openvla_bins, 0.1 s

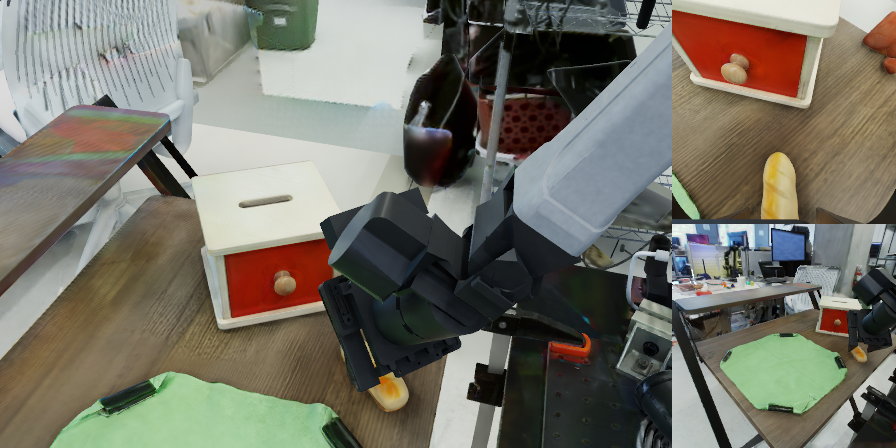R 43 140 691, -34 24 91, 87 -29 40, 57. Camera 531, 0 -82 -57

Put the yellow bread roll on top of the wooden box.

128 128 128 128 128 128 196
